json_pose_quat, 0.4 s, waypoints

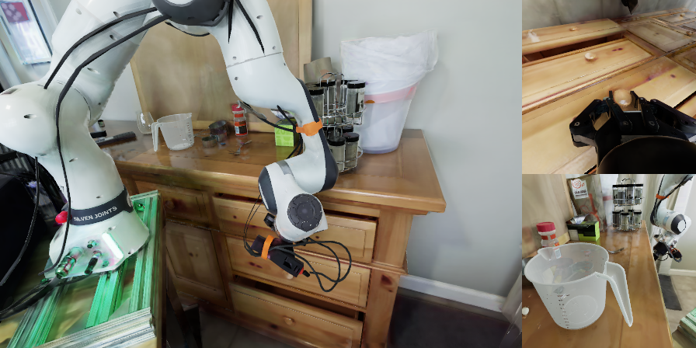R 437 -1 -189, 11 69 -71, -65 59 47, 43. Camera 217 -590 350, 25 85 -46, 94 -32 -10
{"arm": {"position": [0.437, -0.001, -0.189], "rotation": [0.182, -0.303, 0.874, 0.334], "gripper": 0.043}}

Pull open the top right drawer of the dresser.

{"arm": {"position": [0.385, -0.061, -0.189], "rotation": [0.181, -0.304, 0.874, 0.332], "gripper": 0.020}}
